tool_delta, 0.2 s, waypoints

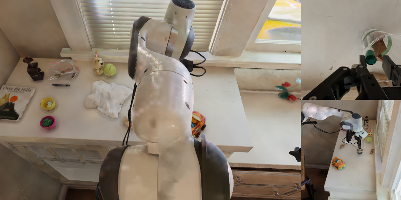R 49 646 595, -14 98 12, -99 -13 -4, 32. Camera 775, 0 82 57, 100 0 0

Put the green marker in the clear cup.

R500499467500501500501
